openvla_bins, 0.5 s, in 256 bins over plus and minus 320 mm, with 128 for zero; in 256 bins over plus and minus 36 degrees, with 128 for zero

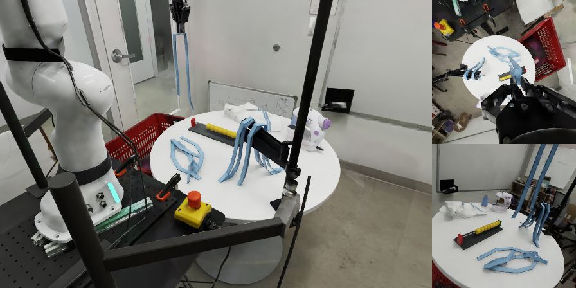R -131 -427 940, -1 85 52, -54 -44 72, 19. Camera 687, 0 -84 -54

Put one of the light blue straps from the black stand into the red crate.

86 124 171 127 126 126 0
